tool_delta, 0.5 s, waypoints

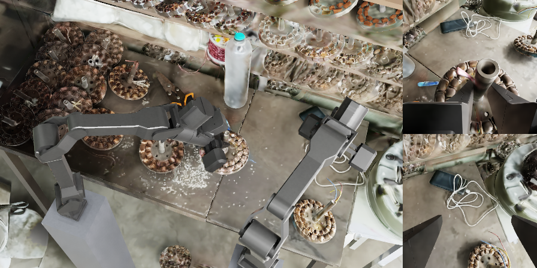R 358 1060 613, 36 81 46, 79 -1 -61, 83. L 68 1116 650, 71 68 20, 25 1 -97, 13. Camera 1313, 0 86 52, 100 0 0

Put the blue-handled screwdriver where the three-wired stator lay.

R496512492497502504503 L510604580484500515487
